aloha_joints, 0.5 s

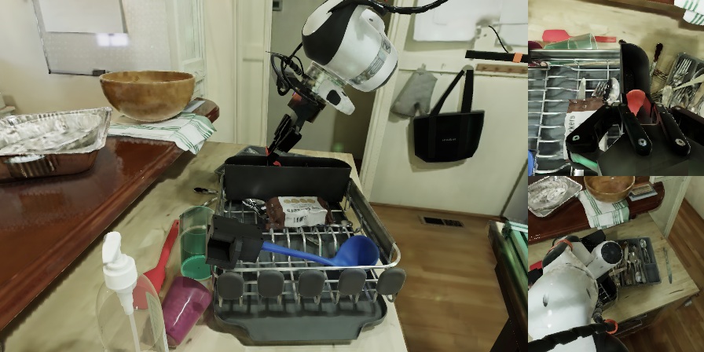R joints 1 17 -3 -124 55 162 101, 651 -15 176, 46 24 -86, 46 -89 -1, 29. Camera 396 604 454, 36 -82 -45, -91 -42 4
[0.022, 0.305, -0.044, -2.172, 0.967, 2.823, 1.763, 0.34]

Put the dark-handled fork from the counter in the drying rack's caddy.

[0.021, 0.324, -0.044, -2.152, 0.969, 2.824, 1.760, 0.54]
